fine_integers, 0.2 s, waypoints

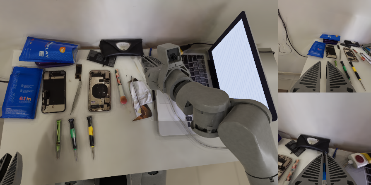R 678 -132 52, 72 19 -67, 25 -97 0, 7. L 387 240 95, 88 -8 -46, 1 -98 17, 17. Camera 369 -2 609, 32 -16 -93, -10 -99 13
67818,-13182,5198,-27540,-3506,-12293,652,38702,23956,9544,25647,1437,15400,1686

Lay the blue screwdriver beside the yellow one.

66712,-12524,5233,-27592,-3375,-12324,0,38710,23957,9547,25649,1435,15403,1778
